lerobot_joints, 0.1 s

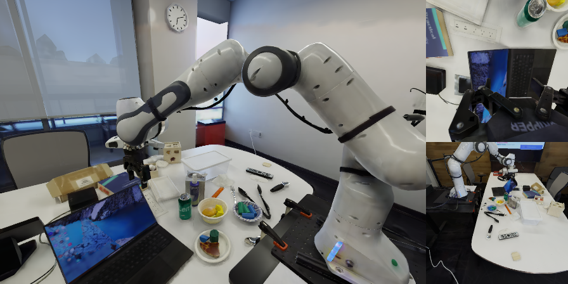R joints 28 47 1 -80 -1 128 -72, 643 355 246, 2 0 -100, -98 -18 -1, 88. Camera -1 556 657, 68 -65 -34, -68 -73 4
{"j1.pos": 28.2, "j2.pos": 46.7, "j3.pos": 1.1, "j4.pos": -80.4, "j5.pos": -1.4, "j6.pos": 128.2, "j7.pos": -71.9, "grip.pos": 100}

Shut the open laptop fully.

{"j1.pos": 27.6, "j2.pos": 54.7, "j3.pos": 0.7, "j4.pos": -70.4, "j5.pos": -2.0, "j6.pos": 128.7, "j7.pos": -72.5, "grip.pos": 100}
